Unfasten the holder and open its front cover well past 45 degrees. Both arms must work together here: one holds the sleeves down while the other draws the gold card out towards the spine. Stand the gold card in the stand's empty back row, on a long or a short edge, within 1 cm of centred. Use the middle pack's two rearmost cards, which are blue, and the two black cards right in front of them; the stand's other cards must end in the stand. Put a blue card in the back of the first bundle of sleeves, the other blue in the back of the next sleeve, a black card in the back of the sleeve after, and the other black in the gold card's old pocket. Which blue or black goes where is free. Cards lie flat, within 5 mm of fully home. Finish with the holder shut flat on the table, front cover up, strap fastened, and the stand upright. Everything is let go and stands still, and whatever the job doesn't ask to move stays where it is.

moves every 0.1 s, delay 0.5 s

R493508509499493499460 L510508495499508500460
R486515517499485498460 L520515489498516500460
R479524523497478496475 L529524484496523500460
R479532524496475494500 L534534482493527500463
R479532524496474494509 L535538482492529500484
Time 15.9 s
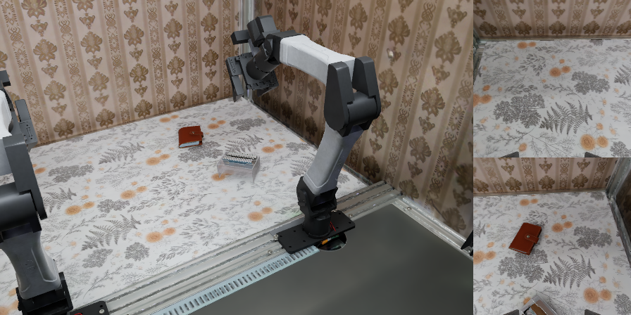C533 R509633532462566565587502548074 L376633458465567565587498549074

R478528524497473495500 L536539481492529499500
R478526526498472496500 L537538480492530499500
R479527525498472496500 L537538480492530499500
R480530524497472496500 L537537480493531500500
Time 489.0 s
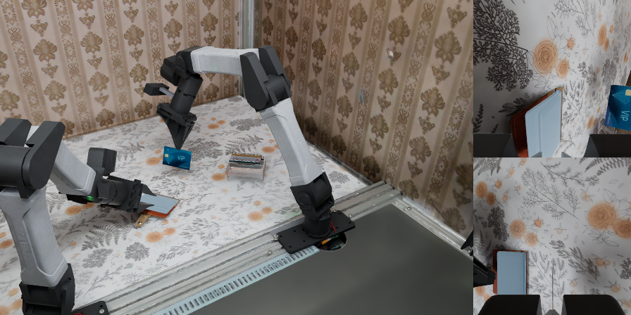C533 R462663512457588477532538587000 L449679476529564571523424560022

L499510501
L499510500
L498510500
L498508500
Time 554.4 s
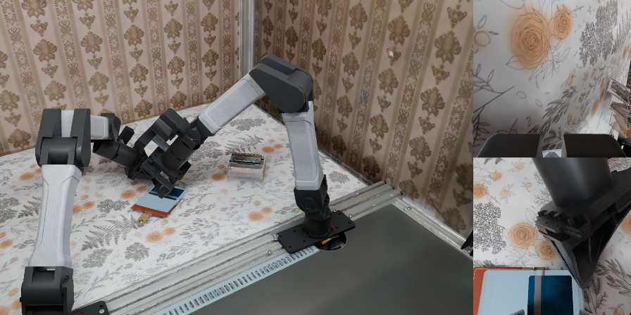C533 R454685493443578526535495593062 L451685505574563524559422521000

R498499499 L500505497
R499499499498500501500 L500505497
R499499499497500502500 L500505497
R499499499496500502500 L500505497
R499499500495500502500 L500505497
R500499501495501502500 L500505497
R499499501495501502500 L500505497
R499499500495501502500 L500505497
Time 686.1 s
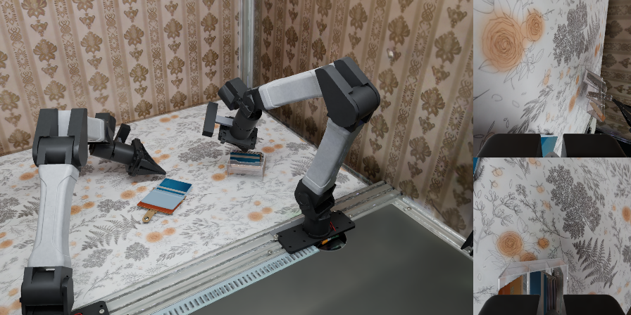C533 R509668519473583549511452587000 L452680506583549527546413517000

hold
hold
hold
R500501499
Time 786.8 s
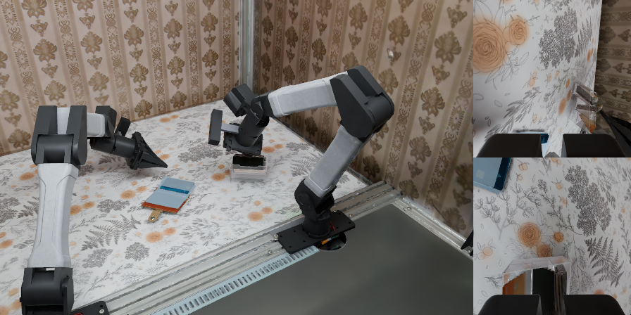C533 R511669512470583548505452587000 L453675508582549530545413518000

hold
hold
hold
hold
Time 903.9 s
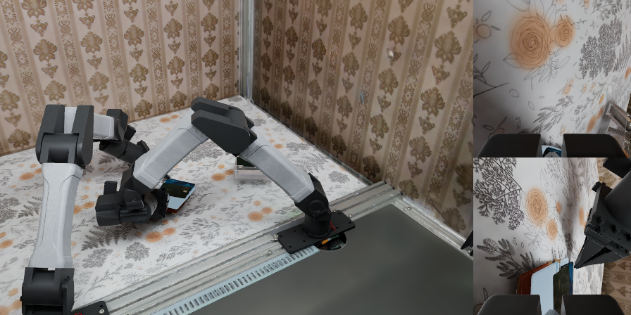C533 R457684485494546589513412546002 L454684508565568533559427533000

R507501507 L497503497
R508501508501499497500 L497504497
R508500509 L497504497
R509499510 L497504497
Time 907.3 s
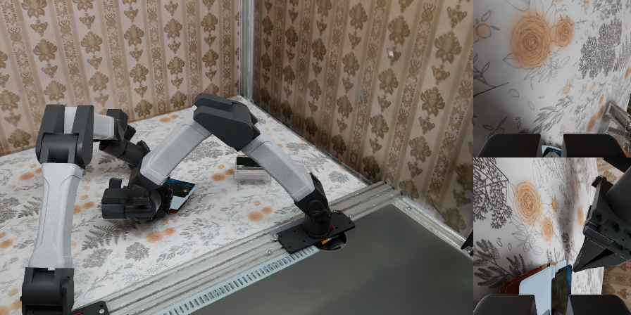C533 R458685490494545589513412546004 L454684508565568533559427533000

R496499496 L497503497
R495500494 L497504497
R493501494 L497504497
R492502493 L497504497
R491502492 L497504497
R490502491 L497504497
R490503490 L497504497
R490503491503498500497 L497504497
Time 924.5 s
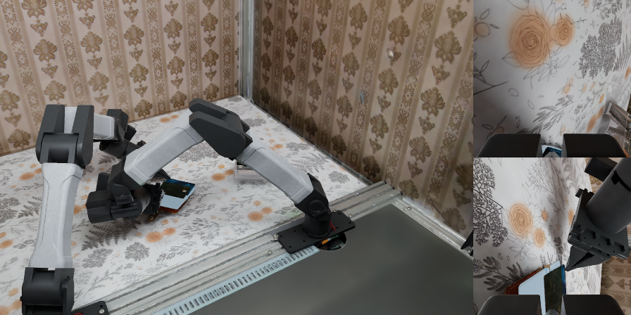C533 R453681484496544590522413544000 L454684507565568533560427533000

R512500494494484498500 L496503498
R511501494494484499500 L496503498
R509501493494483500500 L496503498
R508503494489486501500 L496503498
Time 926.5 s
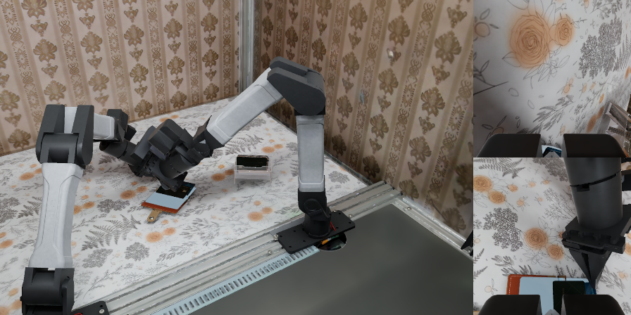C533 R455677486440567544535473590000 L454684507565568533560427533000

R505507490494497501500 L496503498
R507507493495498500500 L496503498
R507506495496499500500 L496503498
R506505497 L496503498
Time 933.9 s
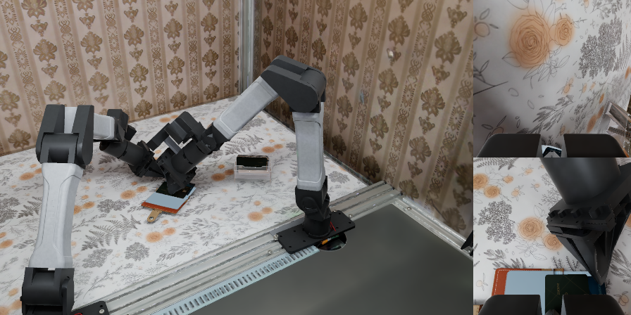C533 R457684490435572524534500594000 L454684507565568533560427533000

R496495494 L496503498
R497497495 L496503498
R497498496 L496503498
R497499496 L496503498
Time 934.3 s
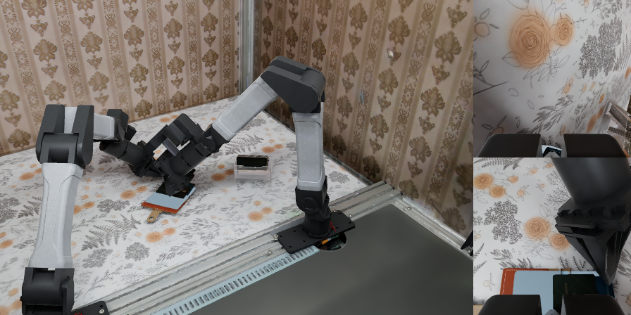C533 R457684487435572523534500594000 L454684507565568533560427533000

R498501495 L496503498
R499502495 L496503498
R501502494 L496503498
R502501494 L496503498
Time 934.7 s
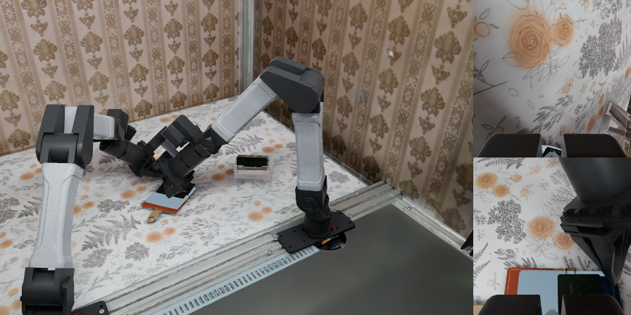C533 R456685486435572523534501594000 L454684507565568533560427533000

R502500494 L496503498
R502499494 L496503498
R502499494 L496503498
R502499495 L496504498
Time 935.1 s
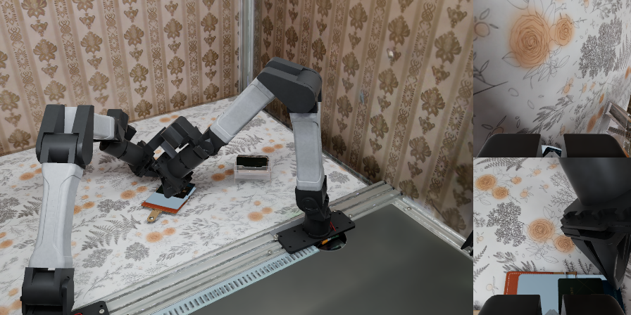C533 R455686487434571523534501594000 L454684507565568533560427533000

R503499496 L496503498
R502498496 L496503498
R502499496 L496503498
R502499498 L496503498
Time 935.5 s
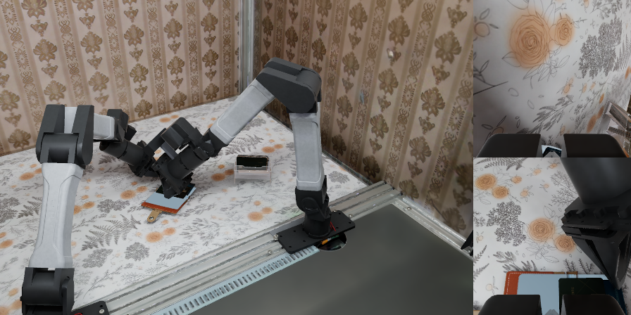C533 R455686487434571524534500594000 L454684507565568533560427533000

R501499499 L496503498
L496503498
L496503498
L496503498
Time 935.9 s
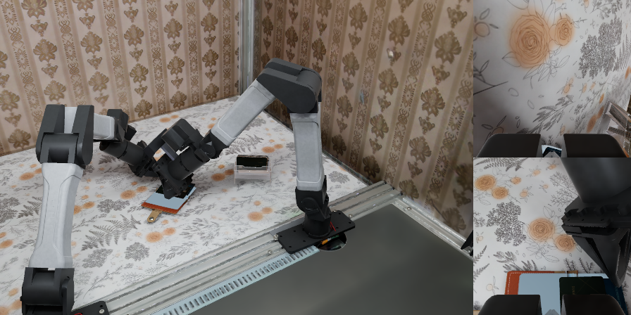C533 R455686486433570525535500594000 L454684507565568533560427533000

L496503498
L496503498
L496503498
L496503498
L496503498
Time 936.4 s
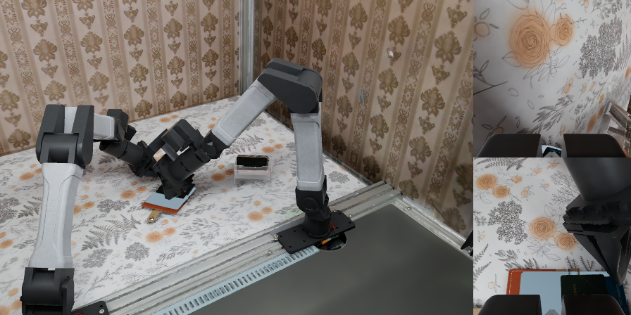C533 R455686486434571525535500594000 L454684507565568533560427533000

L496503498
R500499502 L496503498
R501499504 L496503498
R501499505 L496503498
R501499505 L496503498
R502499507 L496503498
R502499508 L496503498
R503499510 L496503498
R503499512 L496503498
R504499513 L496503498
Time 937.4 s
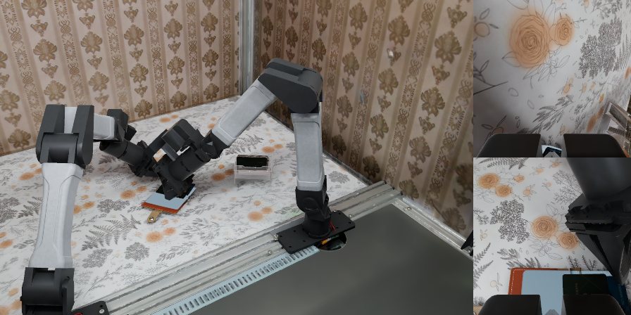C533 R456686485433571523534501594000 L454684507565568533560427533000

R504499514502502500500 L496503498
R505499515502503500500 L496503498
R505499515503503500500 L496503498
R505499515503502499500 L496503498
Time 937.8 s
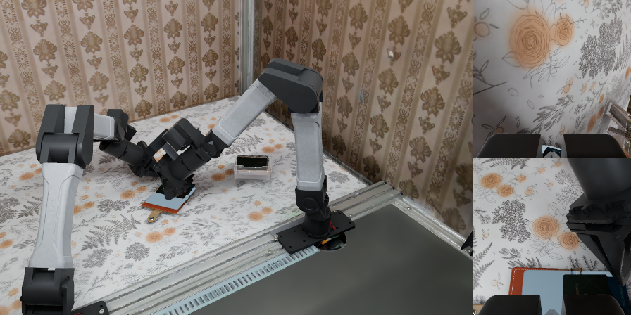C533 R456686485433571521532502595000 L454684507565568533560427533000

R504499516503502499500 L496503498
R504499515503503500500 L496503498
R503499514503503500500 L496503498
R503499513503503499500 L496503498
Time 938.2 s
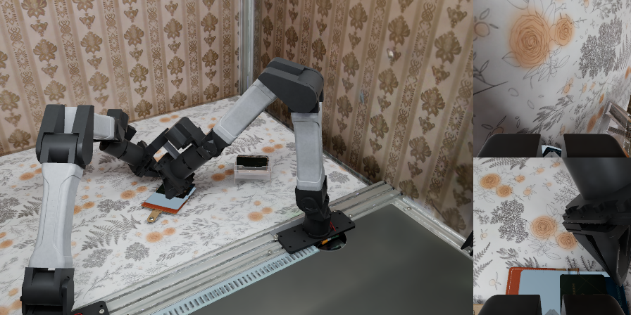C533 R456686486432571520532504595000 L454684507565568533560427533000

R503499512503503499500 L496503498
R503499513504503499500 L496503498
R503499513504503499500 L496503498
R502499512503503499500 L496503498
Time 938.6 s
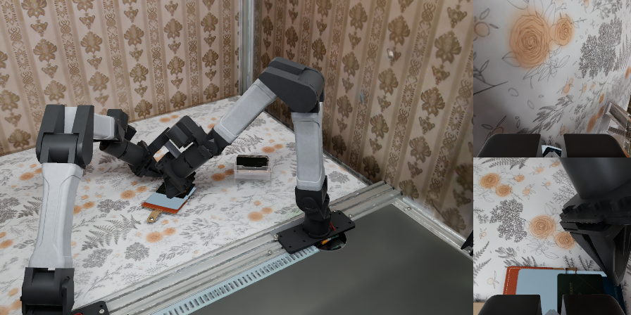C533 R456686487432571519531504595000 L454684507565568533560427533000

R502499510503503500500 L496503498
R500499507503502500500 L496503498
R499499504 L496503498
R498499500 L496503498
R498499499 L496503498
R497499498 L496503498
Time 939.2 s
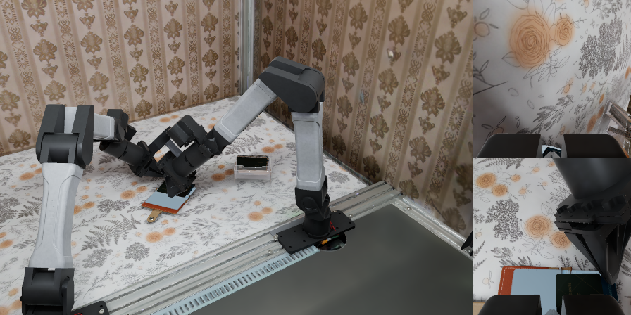C533 R457686488433571520532503595000 L454684507565568533560427533000

R497499498 L496503498
R497499498 L496503498
R497499498 L496503498
R497499498 L496503498
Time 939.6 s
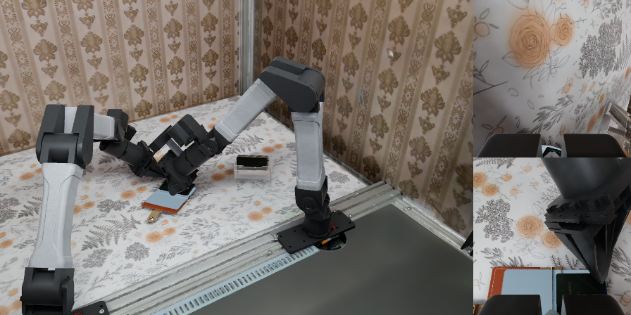C533 R458686490434571523534501594000 L454684507565568533560427533000

R498499498 L496503498
R499500498 L496504498
R499500498 L496503498
L496503498
R500500500 L496503498
R500499501 L496503498
R501499502 L496503498
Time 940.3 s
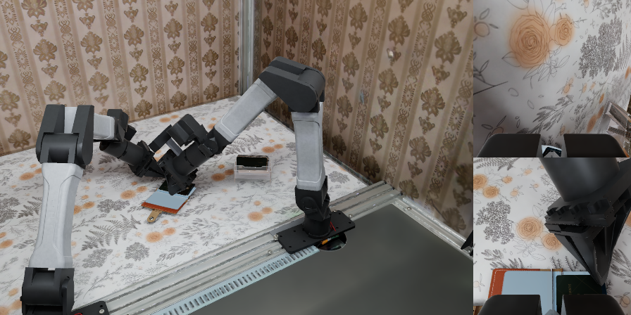C533 R457686491433571524534501594000 L454684507565568533560427533000

R501499502 L496503498
R501499503 L496503498
R501499504 L496503498
R501498504 L496503498
R502498505 L496503498
R502498506 L496503498
R502498506 L496503498
R502498506 L496503498
R502498506 L496503498
R502498506 L496503498
R501498505 L496503498
R501498505 L496503498
R501498505 L496503498
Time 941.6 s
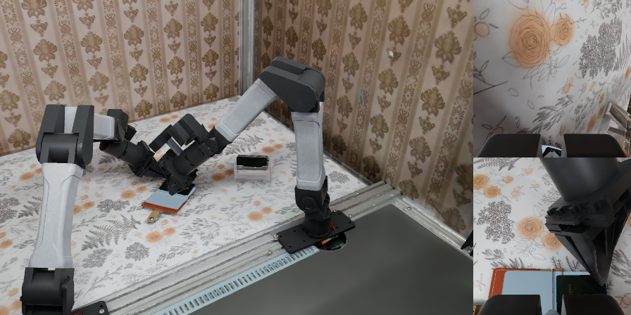C533 R457686491433570523533501594000 L454684507565568533560427533000

R501498505 L496503498
R501498504 L496503498
R501498504 L496503498
R501498504 L496503498
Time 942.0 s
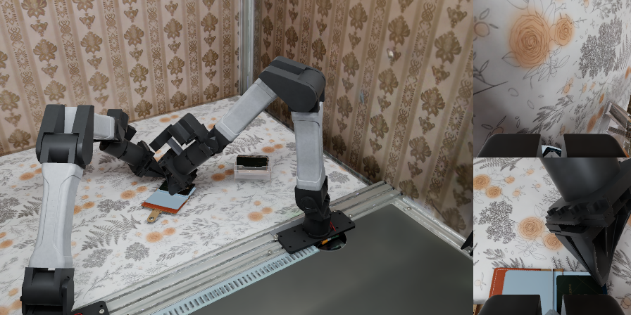C533 R457686491432570521532502595000 L454684507565568533560427533000

R501498504 L496503498
R501498504 L496503498
R501498504 L496503498
R501498504 L496503498
R500498504 L496503498
R500498504 L496503498
R500498504 L496503498
R500498504 L496503498
R500498503 L496503498
R500498503 L496503498
R500498503 L496503498
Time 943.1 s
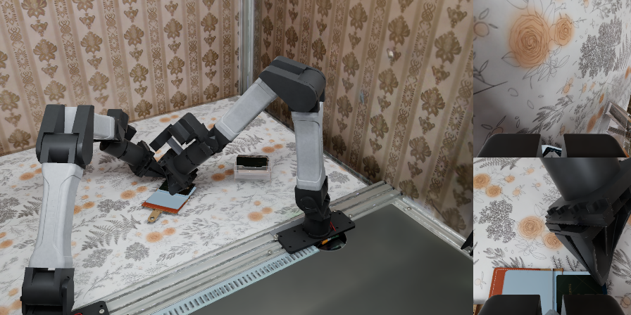C533 R458686491433571521532503595000 L454684507565568533560427533000

R499499503 L496503498
R499499503 L496503498
R499499503 L496503498
R499499503 L496503498
R499498503 L496503498
R499499502 L496503498
R499499502 L495503498
R499499502 L496503498
R499499502 L496503498
R499496502 L496501498499500502505
R498494502501501501500 L495499499500500502500
R498492503501501502500 L495496500
R497490503501501503500 L495494501502500502500
R496488502501500504500 L496491501
R495486502501500504500 L496489501
R496484498501499503500 L495485501
R498484494 L495481501
R499484491499498501500 L495478501501501501500
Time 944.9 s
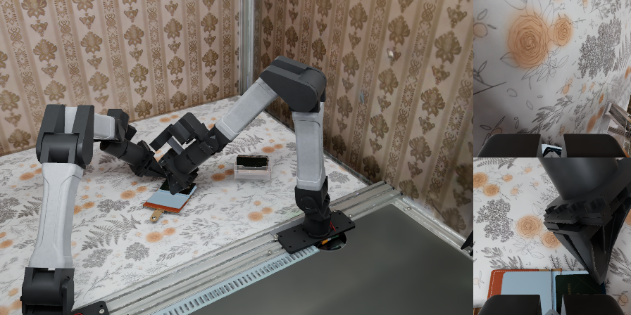C533 R458686491433571522533502594000 L454684508565568533560427532000

R499488479495494500500 L495473502
R499497467491490499500 L494469504504502499500
R500500464489489499500 L494466505505503498500
R501499464489488500500 L490462505510504499500
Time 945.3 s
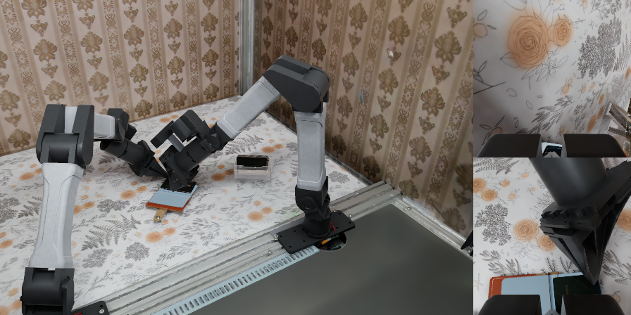C533 R459683493433570526536499593000 L454684507565569533560428533000

R502498465489488501500 L488458505515506501500
R505498467489489502500 L485454502519507502500
R509501468489489501500 L481450498521507502500
R512506469488488500500 L479447497522507502500
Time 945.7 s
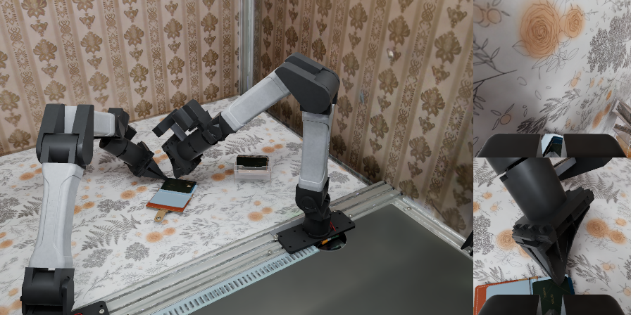C533 R461677498435568535541492591000 L454684505563572529563431537000

R514512468487488499500 L481444499524507501500
R512518468483487497540 L485443498525507503500
R509520468478486496540 L489445495525507504500
R504519470475486496529 L492449493525507505500
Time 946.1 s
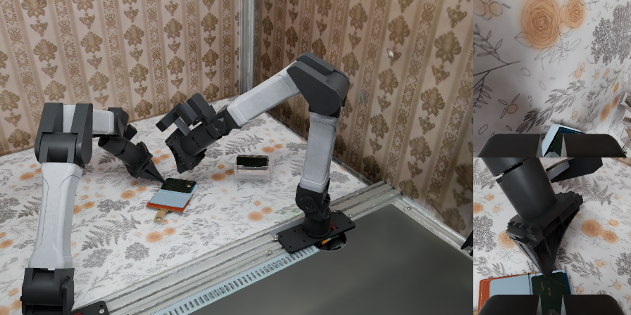C533 R464671498435567536541491591000 L451684501560576526569435531000

R495511473475486499508 L495453491524507505500
R487508475475485501500 L496456489523507506500
R488511475474485500500 L497457489523507506500
R488514473473485499500 L501458489523507506500
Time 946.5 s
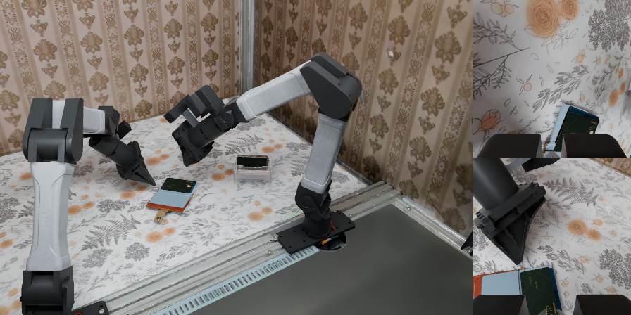C533 R470668501437568537543491590022 L445682496555577531576438519000

R486513473473486500500 L503458490523507506500
R482512473475486501515 L506461491521507507500
R480512473476487501515 L509463493520508508500
R477514472477487501507 L512465495519508509500
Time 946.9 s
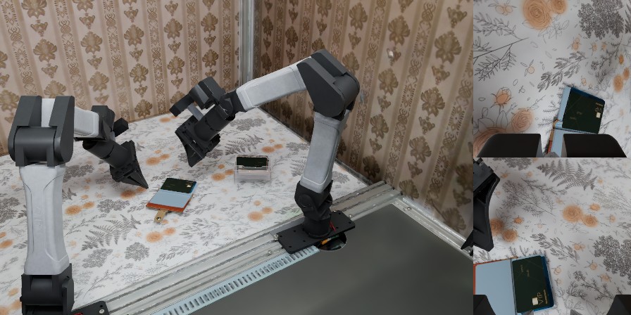C533 R474668504441575529543499590041 L442680489548578539584446506000

R476515472477488501500 L513467495519508510500
R476515472477488500500 L514467496519507510500
R476515472477489500500 L514467497519507509500
R475515473478490500500 L513468499519506509500
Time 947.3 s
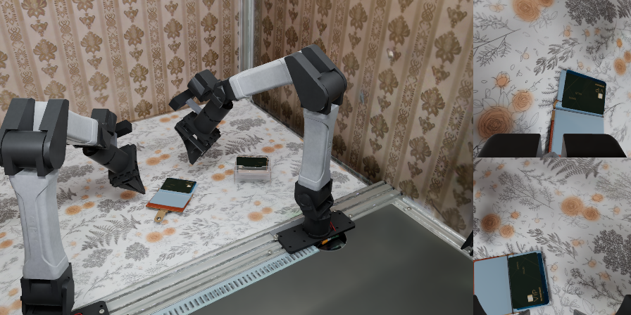C533 R474668508445581518541508591054 L442679482541579546590457493000

R476516472478490500500 L513470500519506509500
R478517471479491502500 L512472502516505506500
R479518470481492503500 L511475504513504504500
R483516467482493504500 L508472508511503499500
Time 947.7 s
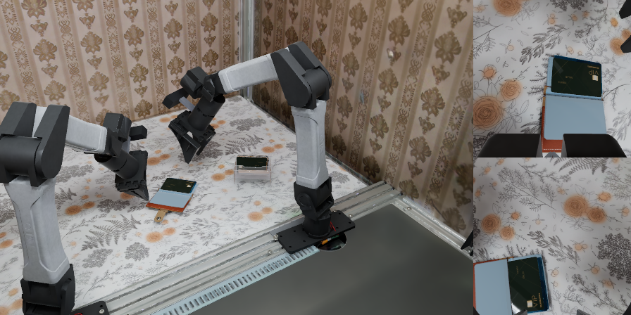C533 R471669510449585509539514591056 L445679476532580550595474482000

R483517466483493504500 L509473510511503497500
R483517466483493504500 L511474511511503496500
R482518466483493504500 L514475509510504496500
R482519466483493504500 L515477509509505496500
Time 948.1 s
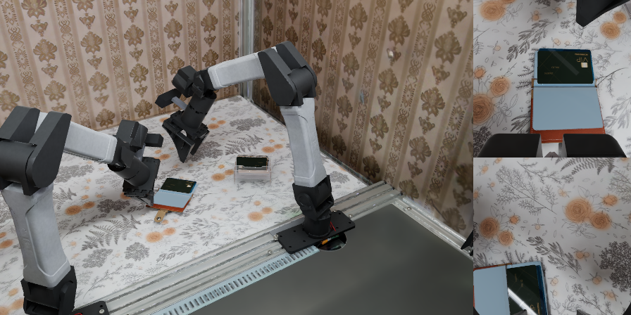C533 R467671513452587503537517591056 L448681472523580555596491473000

R480518466483493504500 L514478509508504496500
R480518466483493504500 L514480509508504496500
R481516465483493504500 L513481508507504495500
R483514464484493504500 L512481508506503494500
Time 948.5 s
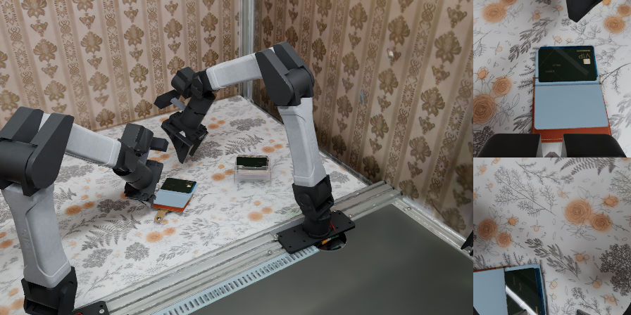C533 R467672513452588503537518591056 L448682472518580558596498472000

R483512464484493505500 L511480508505503493500
R483512464484493505500 L512480509505503492500
R484512463484493504500 L512480509505503491500
R486511466485494504500 L512480508505503491500
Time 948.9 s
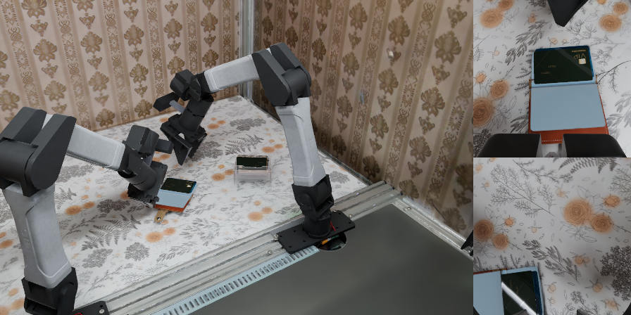C533 R466674514452588502537518591056 L449682472516579560595504470000

R488506470487495504500 L512481507504503492500
R491502477489496504500 L511482506504503493500
R495500484492497504500 L509482506504502494500
R497501489494498503500 L507484506503501495500
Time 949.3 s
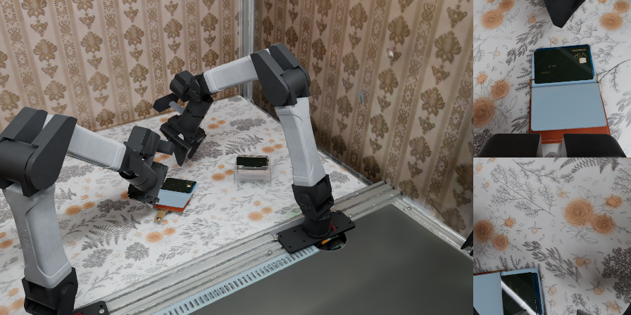C533 R465675514452588502537519591056 L449682472515578560595505470000

R499501492496498502500 L504489505502500497500
R501502494497499500500 L502493505
R502502497 L500496503
R502502499 L499498502
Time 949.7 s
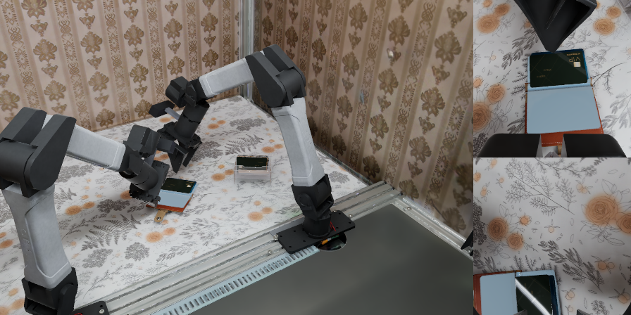C533 R462677508451587492534527590056 L451681472519577561595502468000

R502502499 L498499501
R502502500 L498500500
R502502500 L498501500
R502501500
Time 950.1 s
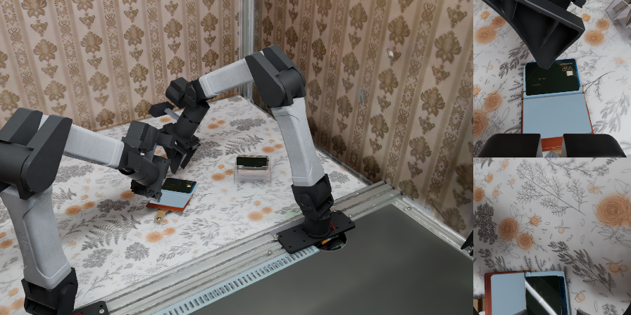C533 R461677506448585488531532589056 L453678474522575562594500466000

hold
hold
hold
hold
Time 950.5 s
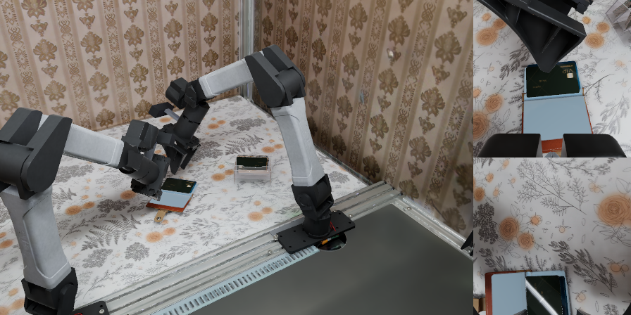C533 R461677506449585487531532589056 L453677474522575563594500467000

R501502500501498500500 L501503500500499500500
R500505500501496500500 L503506500500498500500
R500507499501495500500 L505509500500497500500
R499508499501494500500 L506511501500496500500
R499507498501493501500 L505515499499495501500
R498507498501493501500 L506520497498495502500
R498505498500494502500 L506523496497495502500
R497504498500496502500 L505524496497495503500
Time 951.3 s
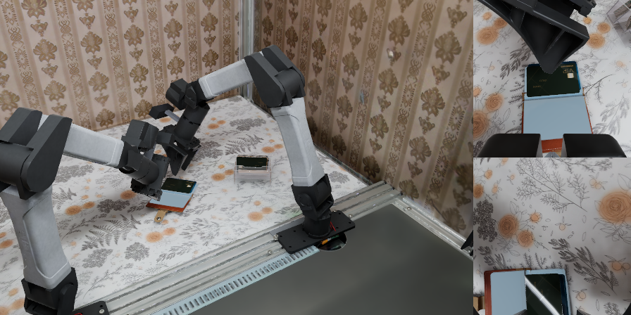C533 R462678505450585486531532589056 L453677474522574563595499468000

R497503498500497502500 L502523495497497503500
R496503499500497502500 L501521495497498503500
R496503500500498502500 L499521495497499503500
R495504500500498503500 L499522494497499503500
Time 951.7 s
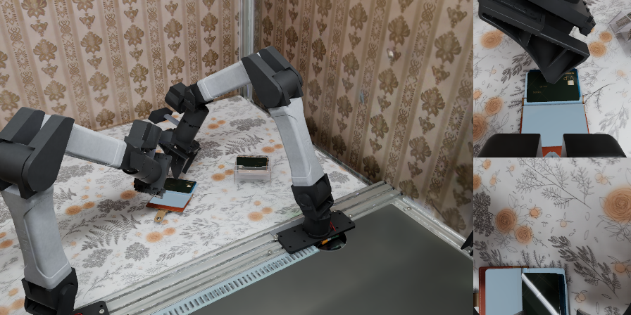C533 R463681505451586485527532591056 L455677476520572566596498473000

R495503500501498503500 L499523493497500503500
R495503500500498503500 L499524491496500503500
R496503499 L499526490495500503500
R496503500 L498527488495500503500
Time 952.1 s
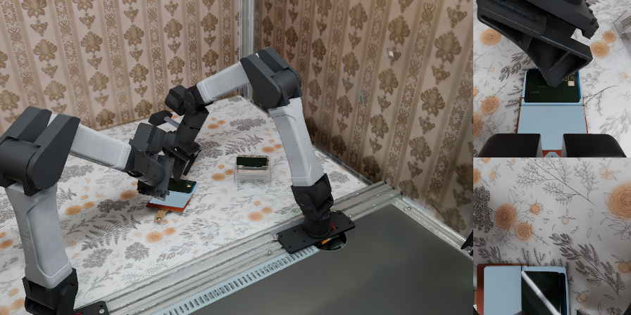C533 R463682504452586483526532591056 L456679476518572567597498476000

R496502500 L498527488495501503500
R495501500 L497526487495501503500
R495500501 L497528486494501504500
R496499501 L497529486494501504500
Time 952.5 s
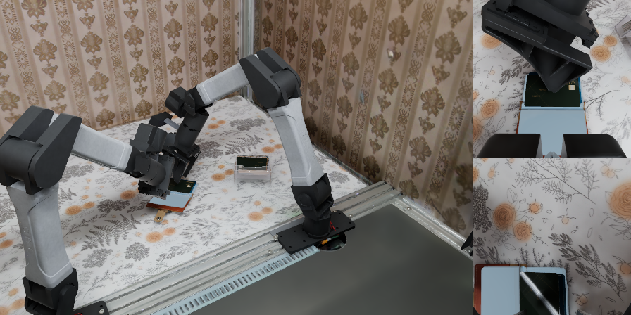C533 R463684504452586483526532591056 L456679478518571568597498476000

R496499500 L497529487494501504500
R496499500 L497528487495501504500
R497499500 L497528486495501504500
R498500500 L497528486494501504500
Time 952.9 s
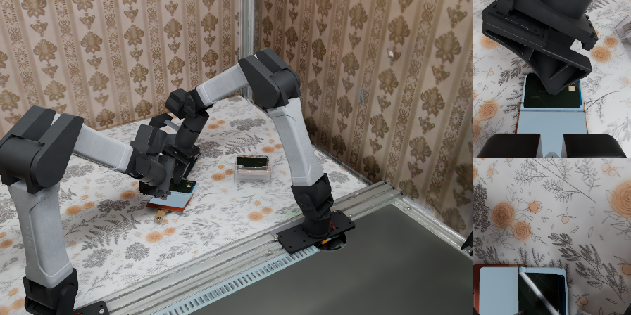C533 R463684504452586483525532591056 L456680478518571568597498477000

L496527485494501504500
L497526486494501504500
L497525486495501504500
L497524486495501504500
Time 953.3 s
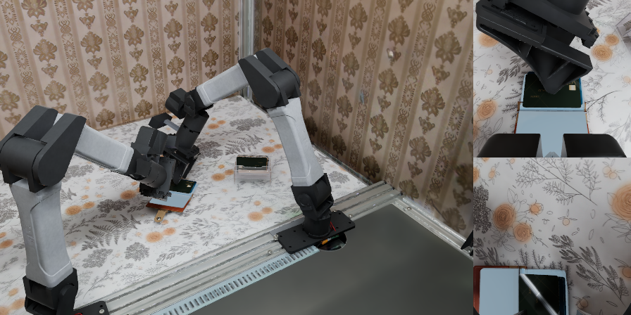C533 R462684504451585483525532591056 L456681478518571568597498477000

L497524486495501504500
L497520488495501503500
L498511494498500502500
L499506496
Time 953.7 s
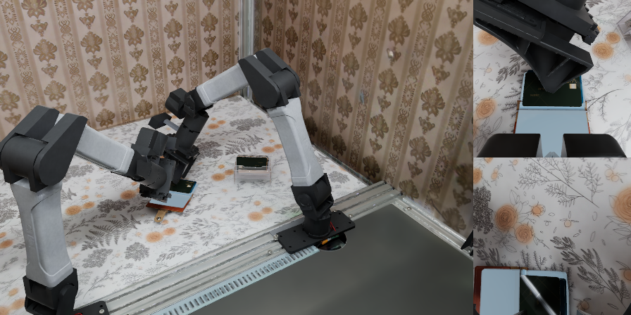C533 R462684504450585482523533592056 L456682478518571568597498477000

L498506496
L498506496
L499506496
L499505496
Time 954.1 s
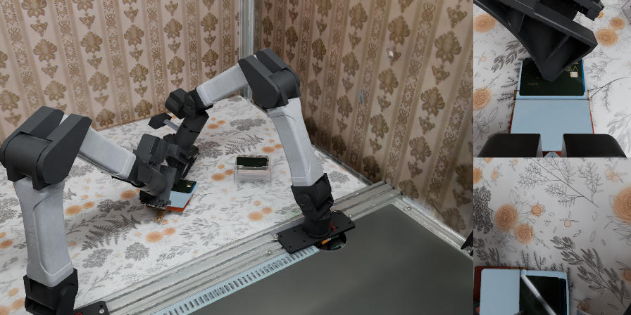C533 R462684504450585482523533592056 L456686476517573566597499476000

L499505496
L499505496
L499505496
L499505496
